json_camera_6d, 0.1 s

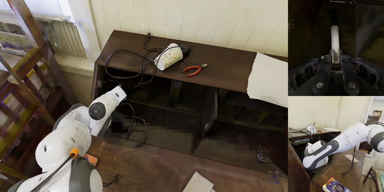R -147 -9 1048, 10 -20 97, 99 10 -8, 14. Camera 866, 0 -59 -81
{"arm": {"position": [-0.147, -0.009, 1.048], "rotation": [0.077, -0.975, -0.208, 0.992, 0.096, -0.081], "gripper": 0.014}}

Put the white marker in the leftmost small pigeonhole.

{"arm": {"position": [-0.148, -0.024, 1.059], "rotation": [0.102, -0.963, -0.248, 0.987, 0.129, -0.093], "gripper": 0.000}}
